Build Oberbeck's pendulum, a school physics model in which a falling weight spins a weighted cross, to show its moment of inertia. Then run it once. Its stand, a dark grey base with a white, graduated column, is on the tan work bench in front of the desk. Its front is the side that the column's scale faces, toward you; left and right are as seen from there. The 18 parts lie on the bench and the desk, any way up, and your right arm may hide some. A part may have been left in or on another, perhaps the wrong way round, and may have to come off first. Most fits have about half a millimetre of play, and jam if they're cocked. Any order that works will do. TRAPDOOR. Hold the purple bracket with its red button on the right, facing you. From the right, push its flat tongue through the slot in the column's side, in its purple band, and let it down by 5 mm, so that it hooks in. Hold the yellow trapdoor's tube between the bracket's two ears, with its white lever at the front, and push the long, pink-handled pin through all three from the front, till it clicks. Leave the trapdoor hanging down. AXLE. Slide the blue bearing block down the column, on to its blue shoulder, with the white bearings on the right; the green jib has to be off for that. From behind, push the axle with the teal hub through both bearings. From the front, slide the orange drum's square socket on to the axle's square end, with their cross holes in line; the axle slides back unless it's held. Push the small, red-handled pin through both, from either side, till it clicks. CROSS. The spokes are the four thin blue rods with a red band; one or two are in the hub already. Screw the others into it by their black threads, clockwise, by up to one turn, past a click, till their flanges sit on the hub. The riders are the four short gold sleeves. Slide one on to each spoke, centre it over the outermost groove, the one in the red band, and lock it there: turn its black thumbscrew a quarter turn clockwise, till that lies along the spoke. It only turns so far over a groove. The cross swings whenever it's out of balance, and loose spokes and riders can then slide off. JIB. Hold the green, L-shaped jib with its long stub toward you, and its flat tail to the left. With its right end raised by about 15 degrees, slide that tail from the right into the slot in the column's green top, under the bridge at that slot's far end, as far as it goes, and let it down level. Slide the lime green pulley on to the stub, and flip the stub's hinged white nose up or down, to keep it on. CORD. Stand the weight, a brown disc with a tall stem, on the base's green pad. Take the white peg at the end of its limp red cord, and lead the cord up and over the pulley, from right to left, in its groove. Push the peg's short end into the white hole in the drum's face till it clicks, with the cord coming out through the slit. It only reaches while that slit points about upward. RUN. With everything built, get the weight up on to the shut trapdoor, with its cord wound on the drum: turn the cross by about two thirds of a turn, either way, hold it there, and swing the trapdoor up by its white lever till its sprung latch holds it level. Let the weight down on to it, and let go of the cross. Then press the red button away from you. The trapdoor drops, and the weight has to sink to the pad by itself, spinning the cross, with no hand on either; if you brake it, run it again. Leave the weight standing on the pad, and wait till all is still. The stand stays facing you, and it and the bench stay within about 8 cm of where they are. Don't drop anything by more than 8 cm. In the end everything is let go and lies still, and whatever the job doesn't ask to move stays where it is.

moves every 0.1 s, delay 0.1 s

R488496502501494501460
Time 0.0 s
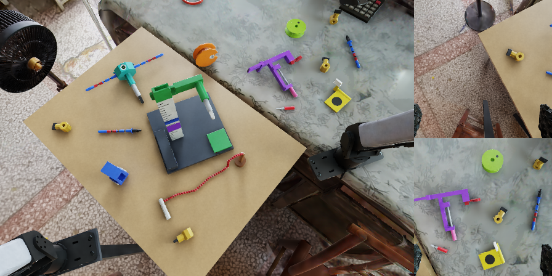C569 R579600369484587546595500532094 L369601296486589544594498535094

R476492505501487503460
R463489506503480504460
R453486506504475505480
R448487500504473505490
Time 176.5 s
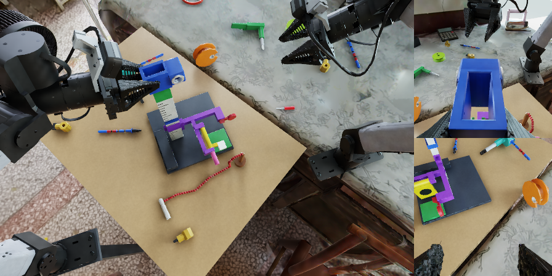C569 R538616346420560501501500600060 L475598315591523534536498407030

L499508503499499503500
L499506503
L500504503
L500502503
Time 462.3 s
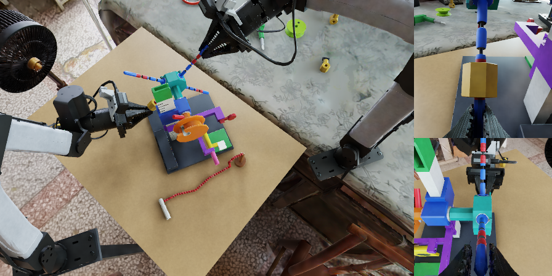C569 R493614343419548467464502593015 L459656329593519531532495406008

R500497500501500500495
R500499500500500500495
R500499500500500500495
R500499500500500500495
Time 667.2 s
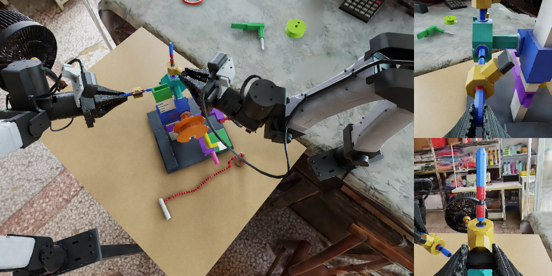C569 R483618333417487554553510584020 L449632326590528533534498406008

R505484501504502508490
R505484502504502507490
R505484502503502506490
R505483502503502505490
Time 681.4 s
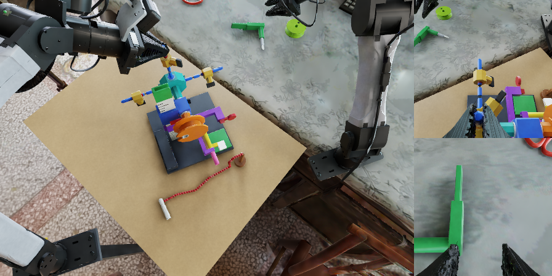C569 R543657424421561510499482598035 L481606338576560525534495406008

R487522476487495505500 L524499509501499505500
R490523476487496504500 L523499509
R492524476486496504500 L526502510
R492524476486496504500 L524504510
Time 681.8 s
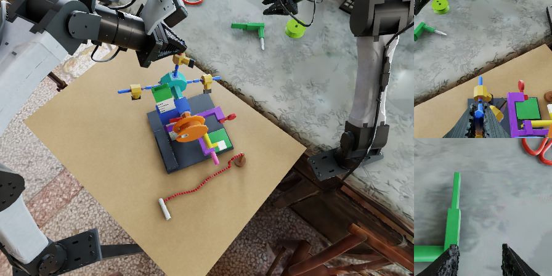C569 R541656424420559510498480598035 L487607340573564525534497406008

R493524476486496503500 L524506511
R495519479488497502500 L523506511
R498510483491498501500 L517503509
R500503488494499500500 L514503508
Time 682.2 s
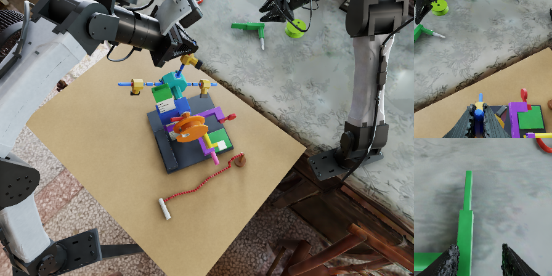C569 R539662420418557503495489599035 L493610342573564525535497406008

R501501493497500500500 L513502507
R501501496 L513503507
R501500498 L513503507
R501496502 L513503507
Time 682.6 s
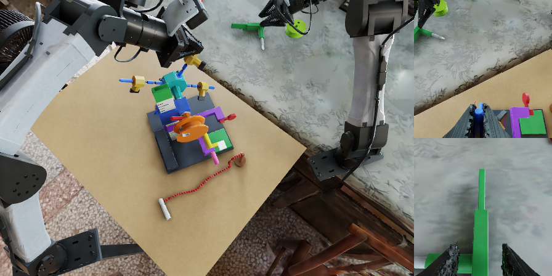C569 R539663417418557500495493600035 L495612343573564525535497406008

R501496503 L513504507
R501496502 L512503507
R501496502 L510502506
R501496502 L508500505
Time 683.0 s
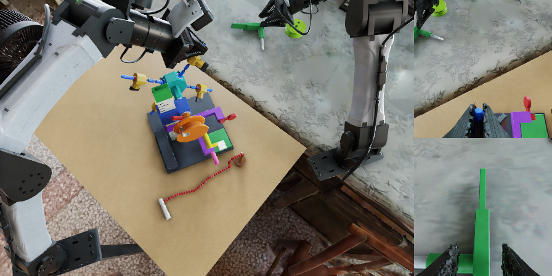C569 R539663417418557500495493600035 L497613344573564525535497406008

R501496502 L507499505
R501496502 L506498505
R501496502 L506498505
R501496502 L505497504
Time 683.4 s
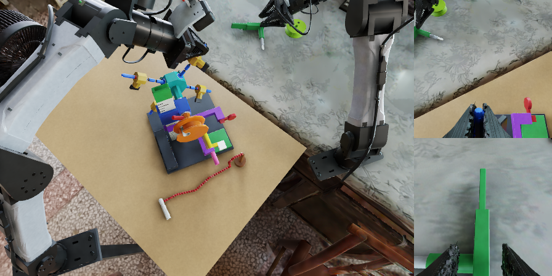C569 R539663417418557500495493600035 L498614344573564525535496406008

R500496502 L503495503502500498500
R501496502 L502494503502500498500
R501496502 L501494503502500498500
R501496502 L502494503502500498500
R501496502 L502494503502500498500
R500496502 L501494503
R500497502 L501494502503500498500
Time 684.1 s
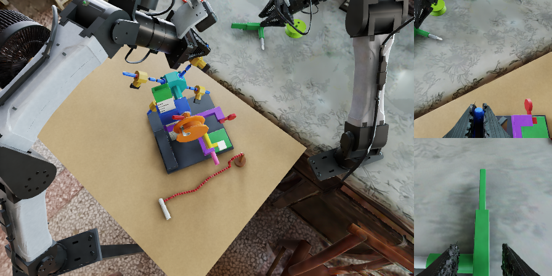C569 R539663418418557500495493600035 L498615344573564525535496406008

R501499502 L501494502502500498500
L501494502
L501494502
L501495502
L501495502
L501495502
L501495502
R494506505501501498500 L498508497497500502500
R488511509503503496500 L494519493493499505500
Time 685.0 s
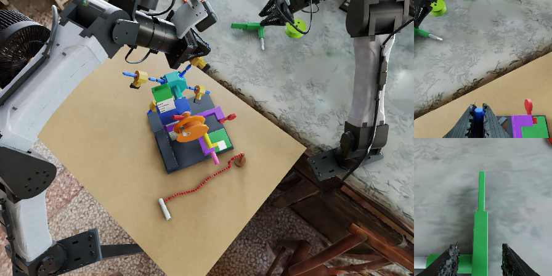C569 R539662418418557501495492600035 L498615344573564525535496406008

R489511508502503496500 L494520493493499505500
R484515501500502497500 L494519493493499505500
R482515497498500499500 L494518493493500505500
R483515496 L493518492493500505500
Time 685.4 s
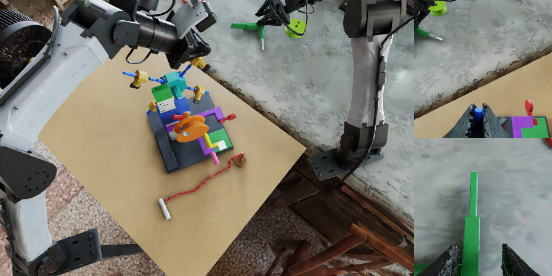C569 R536665419419559503496490599035 L498615344573564525536496407008

R484514496 L494518492493500505500
R487516496497500500500 L494518492493500505500
R489516495496500500500 L494517492493500505500
R492514497496500499500 L494517492493500505500
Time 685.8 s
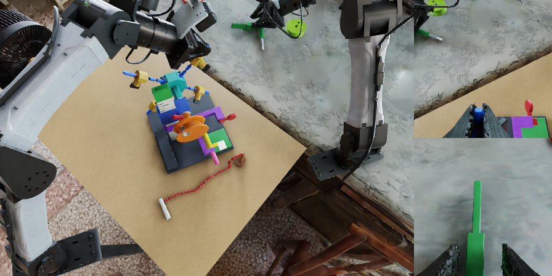C569 R532665419419558503495489599035 L498615344573564525536496407008

R494514497496501499500 L494517492494500505500
R495514497496501499500 L495513494495500504500
R495514497496500499500 L496510495496500503500
R496515496496500499500 L496506495497500503500
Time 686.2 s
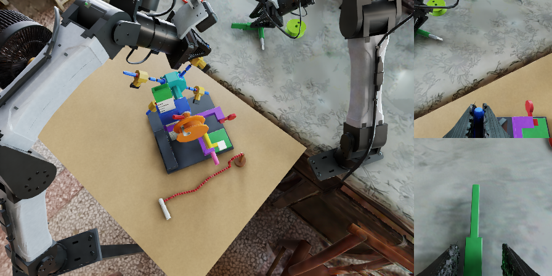C569 R532665419419558503496489599035 L498615344573564525536496407008

R496515496496500499500 L497503497498500502500
R496514496496500499500 L498501498499500501500
R498514497497500499500 L499498498500500500500
R500513498 L499497499
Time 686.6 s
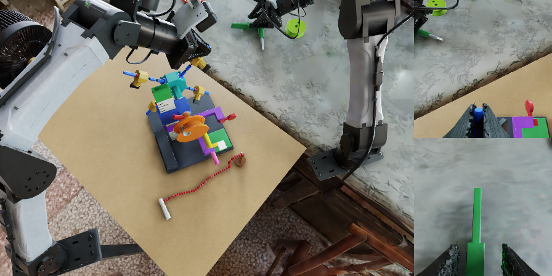C569 R530666418419558502495490599035 L498615344573564525536496407008

R501510499 L499497499
R501506499 L499497499
R501502500 L499497499
L499497499
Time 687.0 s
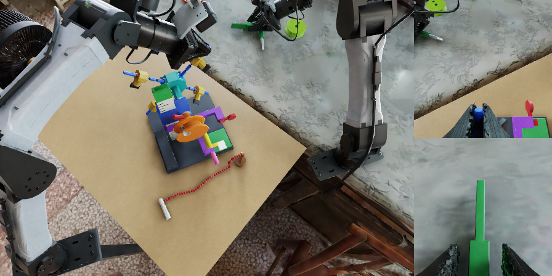C569 R530669418419559501496492600035 L498615345573564525536496407008

L499497499
L499497499
L499497499
L499497499
L499497499
L499497499
L499497499
L500498499
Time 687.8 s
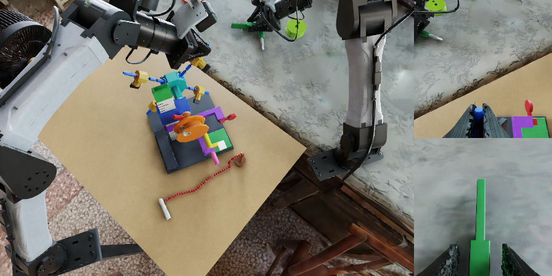C569 R530669418419559501496492600035 L498615344573564525536496407008

hold
R501499500500500500495
R501499500500500500495
R500500500500500500490
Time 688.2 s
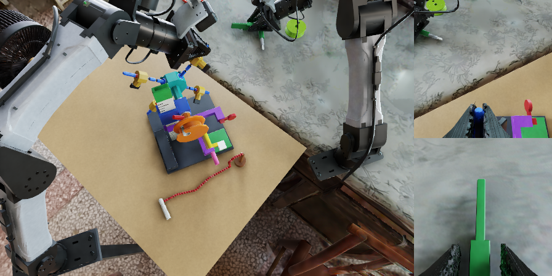C569 R530669418419559501496492600031 L498615344573564525536496407008

R501500500500500500490
R500500500500500500490
R501500500500500500490
R500500500500500500490
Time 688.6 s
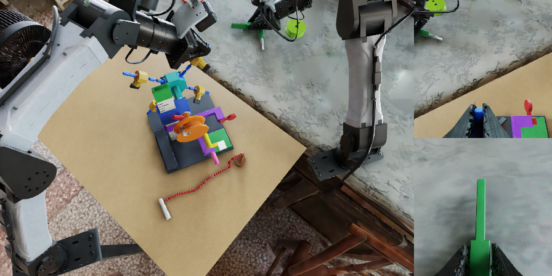C569 R530669418419559501496492600016 L498615344573564525536496407008

R500499500500500500492
R500500500500500500494
R500500500500500500495
R500500500500500500495
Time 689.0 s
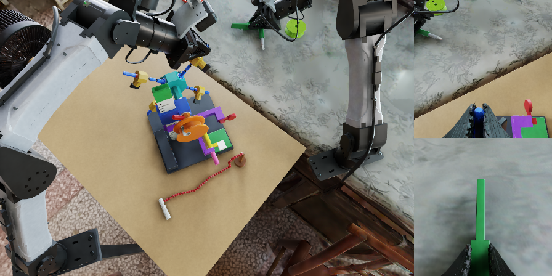C569 R530669418419559501496492600013 L498615344573564525536496407008

R500500500500500500505
hold
hold
hold
R501486500 L500500500501500500522
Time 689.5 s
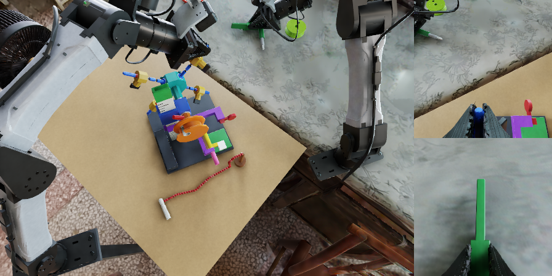C569 R530669418419559501496492600013 L498615344573564525536496407008

R501472500 L500500500501500500522
R502463497499500499500 L495504497498501501512
R503454494498501498500 L491507494496501502500
R498445487500500497500 L488504492495501502500
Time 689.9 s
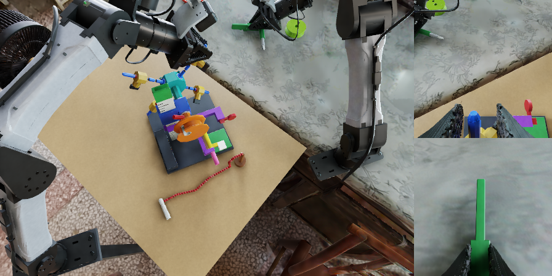C569 R531668416420560498496497600013 L498615344572564525536496407029

R494437480503499497500 L486500488495502502500
R490435477505498498500 L484497488495502501500
R486443466503496498500 L479490486496501500500
R486455459501496497500 L474484483496501500500
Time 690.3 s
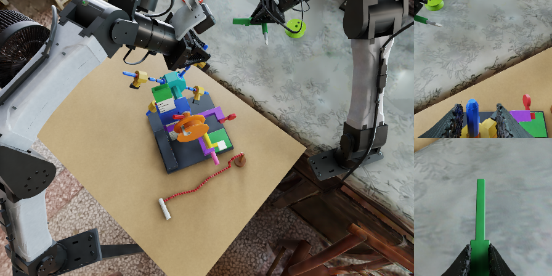C569 R530655411422563499494494600013 L496616343572566523535494407029

R488464457499497497500 L472480481496501500500
R490467455499497497500 L469476481497501500500
R492465456500497497500 L465476482497501500500
R493465456501497497500 L462477482497501500500
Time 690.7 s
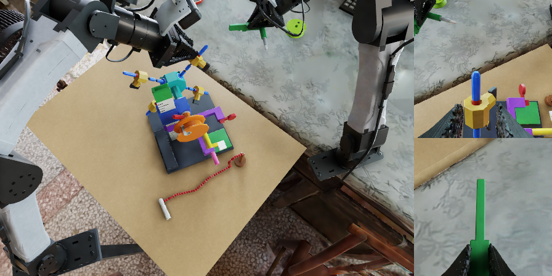C569 R526651397425566493489497599013 L488609341571566523536494407029

R494466454500497497500 L459478482497500499500
R496469453500498496500 L458480482497499499500
R497471452499498496500 L459482481497499499500
R497468453500497496500 L459485479498498499500
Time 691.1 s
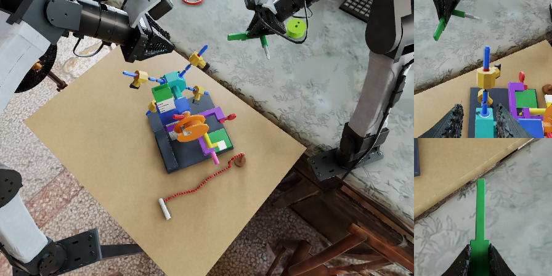C569 R525646385428569490485499599013 L478603339571566526539494408029

R497465455501497496500 L459488478497498499500
R497463456501497496500 L459489477497498499500
R498463455500497495500 L461489477498498498500
R499463454499497494500 L461493475498498498500
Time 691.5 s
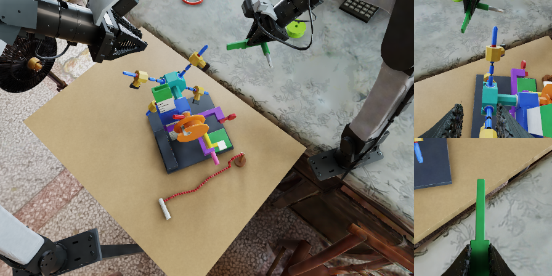C569 R523639373431572487480499598013 L465598336570565530543495410029

R501465453498497493500 L462494473497498498500
R503473464498498495500 L474495478498499498500
R503469467498498495500 L475497477498499498500
R503463468499498495500 L474501473497499498500
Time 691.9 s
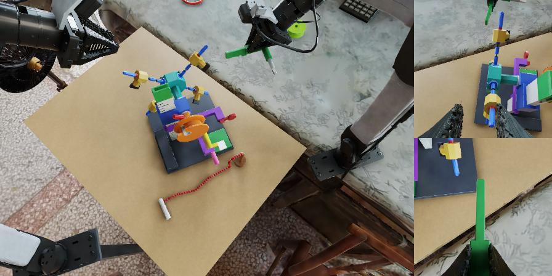C569 R523633360437576482475502597013 L453595331569564534548496412029

R500454464500497495500 L467501471497497498500
R498445465502497496500 L463499468499496497500
R499444466502497495500 L464500465500496497500
R501452469500498494500 L469502467499497497500
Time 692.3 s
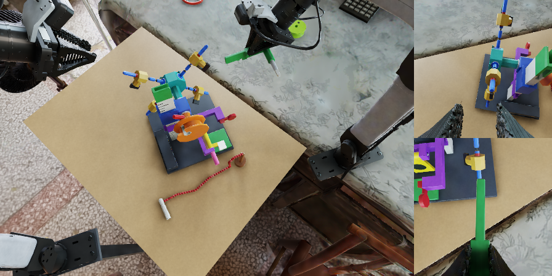C569 R520623352442579479470504595013 L441595325566564539554496416029

R501455468501499494500 L472504468500497497500
R499455467501500495500 L474509467500496497500
R498457468502500496500 L476512467500496497500
R490459470503500498500 L478512467501496497500
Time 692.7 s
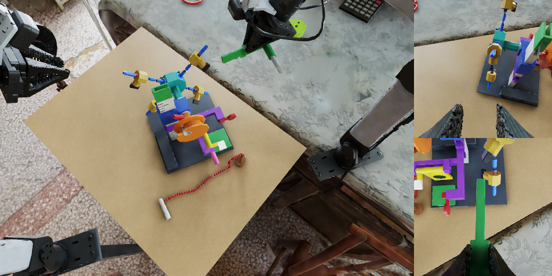C569 R517612344447582478467504594013 L431596316563563545560496420029

R483465471504500499500 L481513469502496497500
R477468471505500500500 L481517469502496498500
R483477480503501500500 L489512479502498498500
R480487483 L491515482502498498500
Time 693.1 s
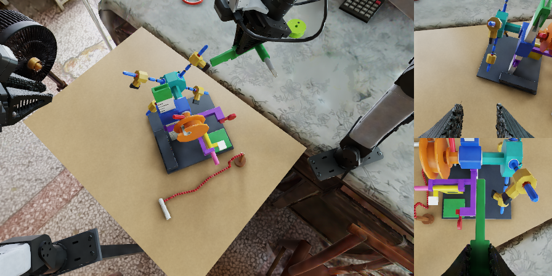C569 R510603335447582479462500593013 L423600307560562550566498425029

R477494483500502500500 L492521481502498497500
R471495479 L489527478501497497500
R473491485502501503500 L492519482502498498500
R475488493504502505500 L497516488503499498500
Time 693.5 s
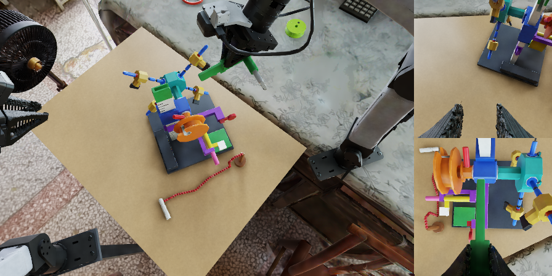C569 R504606327453584475461505592013 L419607301557562553569498428029

R478488497504503506500 L499518492503500498500
R480489498504502505500 L500521493
R482489498503502505500 L500517494
R483489499503502505500 L500513496502501498500
